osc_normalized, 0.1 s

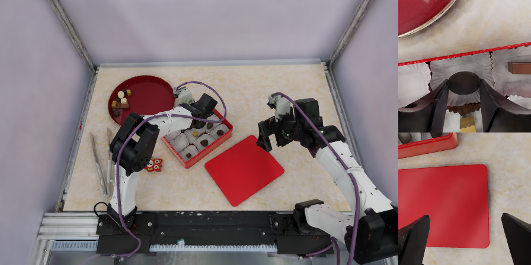R 266 -197 167, 53 46 -71, 53 -83 -14, 88. L 413 101 40, 64 35 -68, 48 -88 -1, 38. Camera -158 16 959, 49 3 -87, 1 -100 -3

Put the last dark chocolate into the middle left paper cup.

[0.000, 0.000, 0.000, 0.000, 0.000, 0.000, -1.00, -0.005, 0.005, -0.014, 0.003, 0.005, 0.002, -0.13]
